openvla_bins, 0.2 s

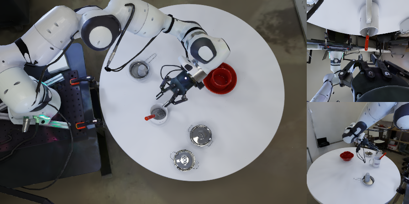R 33 -2 1253, -73 64 26, 61 77 -19, 39. Camera 1415, 0 -25 -97

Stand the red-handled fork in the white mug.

131 125 125 129 128 128 233
